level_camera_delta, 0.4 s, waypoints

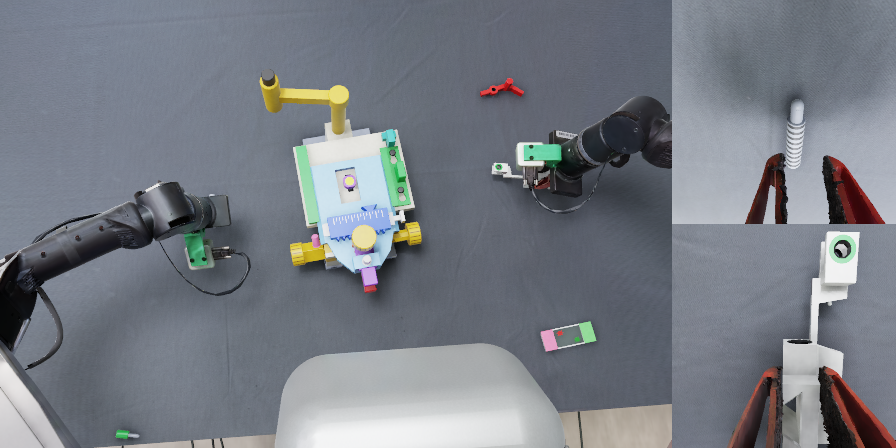R 362 975 347, -26 96 1, 8 2 100, 18. L -227 987 288, 1 97 26, -99 4 -11, 24. Camera 1035, 0 97 26, 100 0 0

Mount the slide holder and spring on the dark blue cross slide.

R500500500500500500482 L503532507500499499499
